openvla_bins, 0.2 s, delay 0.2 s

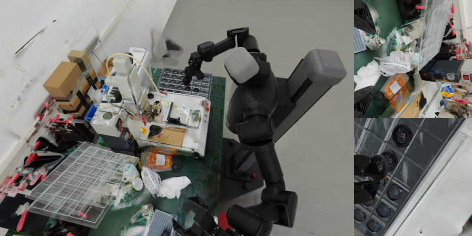R 67 -268 1426, -26 53 81, -88 21 -42, 5. L 11 375 754, -62 -10 78, 65 -63 43, 92. Camera 1201, 0 -56 -83

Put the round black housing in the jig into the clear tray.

131 122 142 140 135 128 0 128 128 128 128 128 128 255
